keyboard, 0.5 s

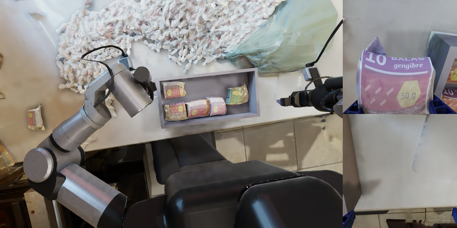R 539 762 -37, 0 100 0, 99 0 11, 102. L -43 784 -9, 5 100 1, 95 -5 30, 63. Camera 914, 9 99 -12, 100 -9 0

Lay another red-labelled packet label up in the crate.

L> d125 r2 w8 e6 l1 x41
